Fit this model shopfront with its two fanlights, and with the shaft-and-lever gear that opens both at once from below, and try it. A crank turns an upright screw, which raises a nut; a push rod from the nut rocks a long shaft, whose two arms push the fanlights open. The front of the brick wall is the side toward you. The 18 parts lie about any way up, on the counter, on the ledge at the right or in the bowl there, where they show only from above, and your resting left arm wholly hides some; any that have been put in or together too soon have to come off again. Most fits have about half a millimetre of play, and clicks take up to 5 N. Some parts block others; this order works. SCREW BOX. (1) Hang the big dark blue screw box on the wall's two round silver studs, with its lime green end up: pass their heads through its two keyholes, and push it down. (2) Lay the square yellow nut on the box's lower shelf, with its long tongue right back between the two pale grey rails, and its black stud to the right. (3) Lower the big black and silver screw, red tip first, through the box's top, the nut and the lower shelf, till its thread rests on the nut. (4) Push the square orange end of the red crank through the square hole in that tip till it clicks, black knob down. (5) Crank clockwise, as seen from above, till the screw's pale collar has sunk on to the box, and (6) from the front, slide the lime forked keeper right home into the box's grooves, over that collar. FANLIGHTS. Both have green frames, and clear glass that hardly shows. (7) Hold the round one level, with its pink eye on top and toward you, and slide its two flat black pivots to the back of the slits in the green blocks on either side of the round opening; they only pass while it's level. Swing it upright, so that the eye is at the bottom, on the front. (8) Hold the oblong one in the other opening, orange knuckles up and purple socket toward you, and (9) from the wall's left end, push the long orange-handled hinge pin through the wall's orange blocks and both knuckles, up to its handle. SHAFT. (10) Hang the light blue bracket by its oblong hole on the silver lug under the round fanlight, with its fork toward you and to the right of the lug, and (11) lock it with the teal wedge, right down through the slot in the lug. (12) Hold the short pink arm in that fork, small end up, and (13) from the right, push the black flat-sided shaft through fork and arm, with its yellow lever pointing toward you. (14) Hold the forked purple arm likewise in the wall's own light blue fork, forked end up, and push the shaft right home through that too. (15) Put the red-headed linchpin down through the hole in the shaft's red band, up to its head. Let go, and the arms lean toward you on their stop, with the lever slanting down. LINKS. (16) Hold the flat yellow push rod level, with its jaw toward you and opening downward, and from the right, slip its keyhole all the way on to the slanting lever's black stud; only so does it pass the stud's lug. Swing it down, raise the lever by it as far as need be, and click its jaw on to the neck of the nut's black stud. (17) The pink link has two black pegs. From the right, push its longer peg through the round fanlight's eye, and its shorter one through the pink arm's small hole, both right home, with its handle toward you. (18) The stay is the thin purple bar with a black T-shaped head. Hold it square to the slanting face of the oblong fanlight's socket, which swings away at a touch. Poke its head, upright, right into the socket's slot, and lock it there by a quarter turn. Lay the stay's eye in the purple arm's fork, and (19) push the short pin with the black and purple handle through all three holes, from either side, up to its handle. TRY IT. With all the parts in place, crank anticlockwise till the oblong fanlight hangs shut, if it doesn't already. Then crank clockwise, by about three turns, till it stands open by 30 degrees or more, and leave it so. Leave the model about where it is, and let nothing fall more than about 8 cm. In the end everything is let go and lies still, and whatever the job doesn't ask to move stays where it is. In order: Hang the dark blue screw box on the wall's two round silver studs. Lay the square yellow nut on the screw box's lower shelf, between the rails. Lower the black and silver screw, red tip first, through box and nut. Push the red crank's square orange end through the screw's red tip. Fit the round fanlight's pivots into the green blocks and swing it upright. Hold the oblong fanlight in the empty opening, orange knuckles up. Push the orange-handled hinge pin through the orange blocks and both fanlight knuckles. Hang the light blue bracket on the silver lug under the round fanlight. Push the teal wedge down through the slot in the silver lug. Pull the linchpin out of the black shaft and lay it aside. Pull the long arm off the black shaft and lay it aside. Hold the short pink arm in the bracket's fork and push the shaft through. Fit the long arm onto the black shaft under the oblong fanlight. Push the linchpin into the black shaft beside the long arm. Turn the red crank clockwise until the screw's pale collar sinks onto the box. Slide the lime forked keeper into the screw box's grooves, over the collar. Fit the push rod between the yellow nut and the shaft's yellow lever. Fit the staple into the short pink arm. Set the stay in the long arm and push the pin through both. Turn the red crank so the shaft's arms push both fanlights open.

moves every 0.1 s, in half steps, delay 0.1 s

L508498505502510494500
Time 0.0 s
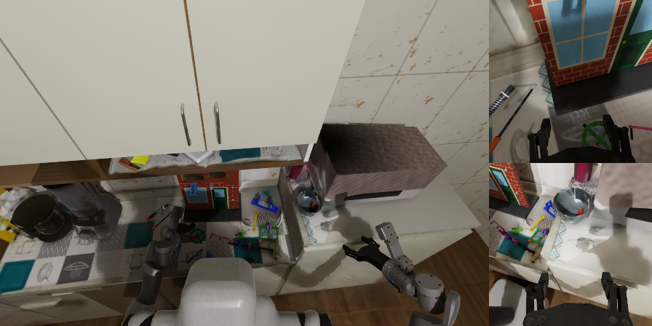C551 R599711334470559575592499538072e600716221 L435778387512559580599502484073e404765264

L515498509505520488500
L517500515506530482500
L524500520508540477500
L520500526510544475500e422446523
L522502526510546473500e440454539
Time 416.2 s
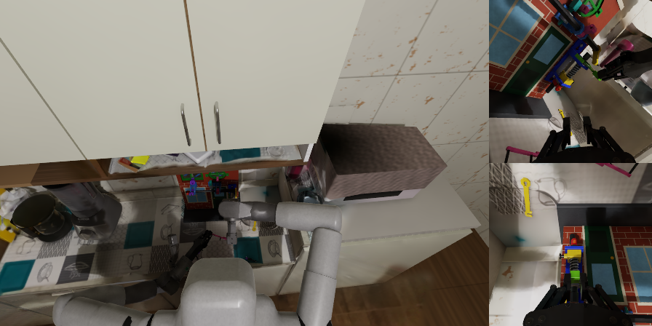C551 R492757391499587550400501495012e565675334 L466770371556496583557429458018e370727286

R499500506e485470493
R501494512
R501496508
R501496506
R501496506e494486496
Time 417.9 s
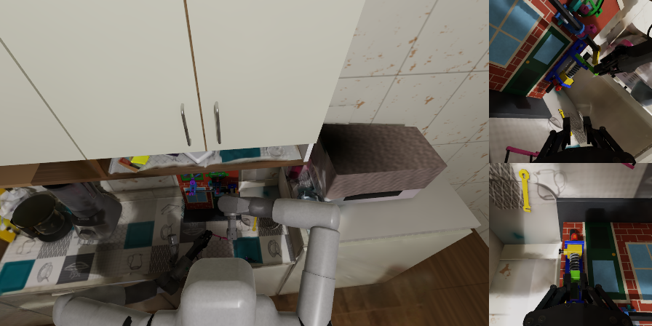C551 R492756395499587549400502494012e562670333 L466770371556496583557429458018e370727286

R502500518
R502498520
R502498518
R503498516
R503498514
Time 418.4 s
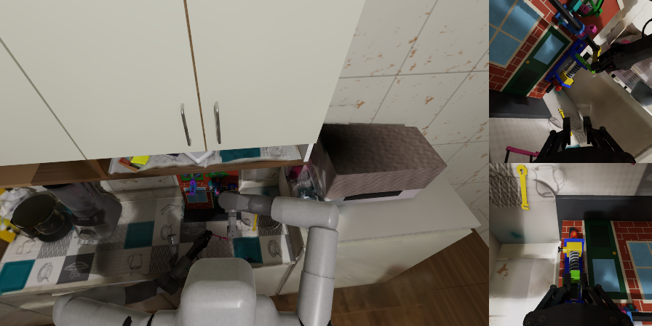C551 R492756398498588548400501494012e560670333 L466770371556496583557429458018e370727286

R503498510
R503498508
R503498506
R504498504
R502498504
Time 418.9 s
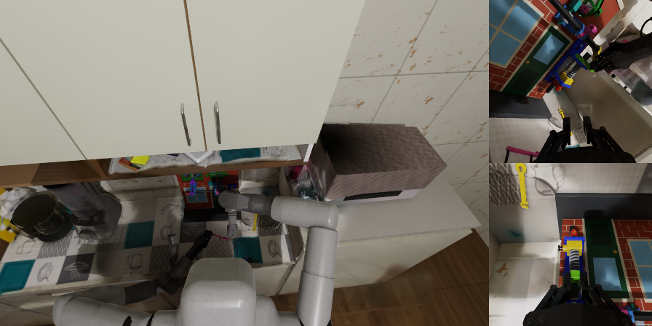C551 R492756399498587549400501494012e560670333 L466770371556496583557429458018e370727286

R502498504
R502498504
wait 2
R502498500500500500514
R502496500500500500510
R500498498500500500507
R497502492
R497498490
R497494486
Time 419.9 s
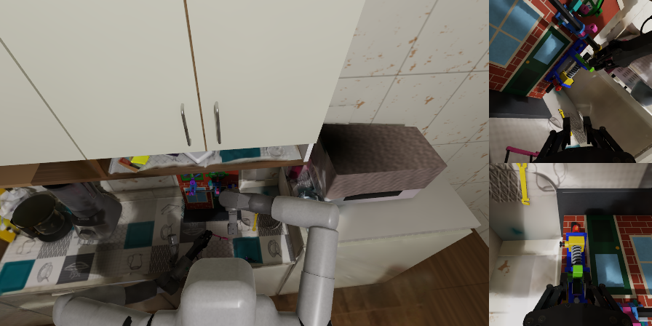C551 R493755400498587550400501495021e561669333 L466770371556496583557429458018e370727286

R497488484
R496482482
R496480482
R496480482
R495488486
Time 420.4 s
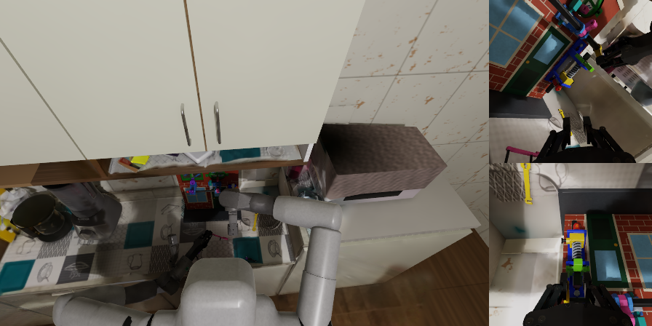C551 R493750397498587550400501495021e562667332 L466770371556496583557429458018e370727286

R495498492
R495502494
R495502494
R495502494
R495504494
R497504494
R497504494
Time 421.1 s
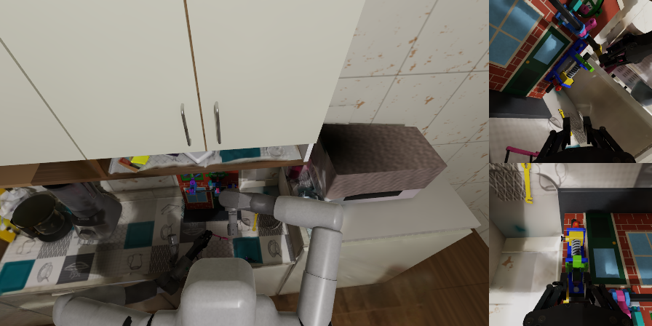C551 R493750397498587550400501495021e562666331 L466770371556496583557429458018e370727286

R498504496
R498502496
R500502498
hold
hold
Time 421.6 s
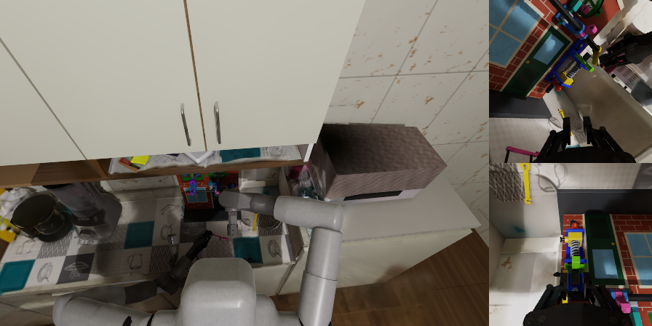C551 R493750396498587549400501494021e566666329 L466770371556496583557429458018e371727288

hold
R518492481499496506500 L522508504495500512508
R535484463499492512500 L542514508492500521508
R557460441492490519500 L575520516489502533505
R567442419486486525500 L594534524484502545500
R559440419481492514500 L610536529486504547500
R543450419478498500500 L616542534486504549500
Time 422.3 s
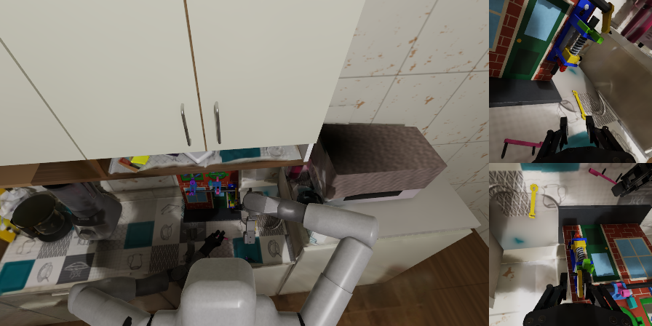C551 R506741379481591538402485486021e584664320 L484781376552527581579449466026e381733300

R521466440484500495500 L617550538486504551500e613558594
R513480459491502493500 L619550540486506551500e633552590
R506494478496502496500 L609548543484504549500
R500496496 L601542545482502549500
Re493484493 L573530542482500543500
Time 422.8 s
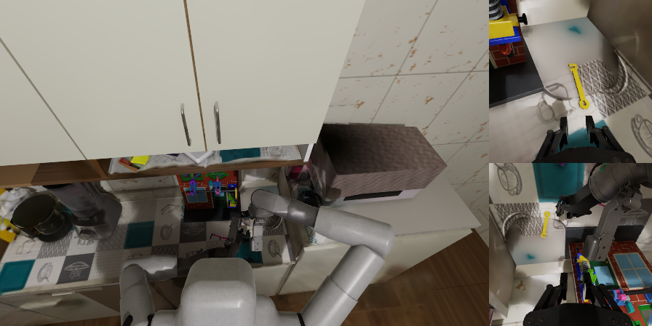C551 R509737369485594530401488488021e589660314 L512797384533562571594486469026e409742321

Re491482493 L547518538485500537500
L521518538492498521500
L513518535
L502516520
L499506506
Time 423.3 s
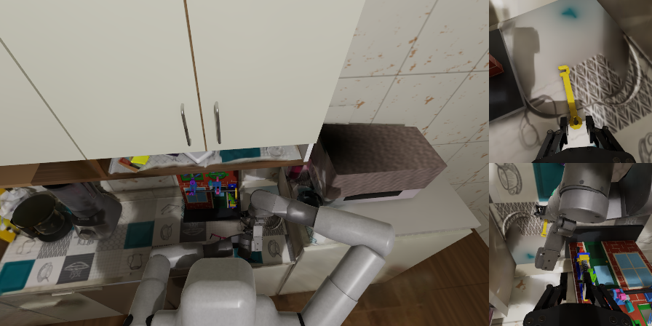C551 R509737369485594530401488488021e588659314 L519802392521571567595500470026e428741328

hold
hold
hold
hold
L501510510
L504520522
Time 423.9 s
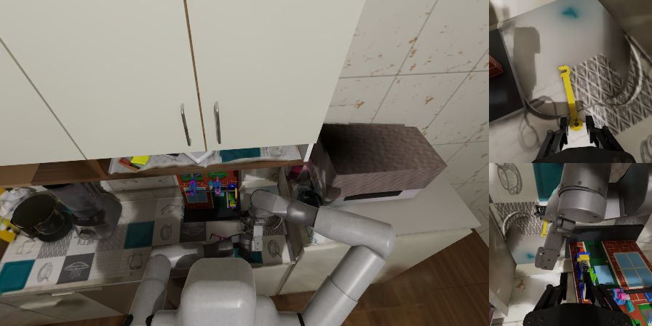C551 R509737369485594530401488488021e588658313 L519802392522571567595500470026e429741328

L504526526
L504526526
L502518518
L501510510
L502506504500500502494
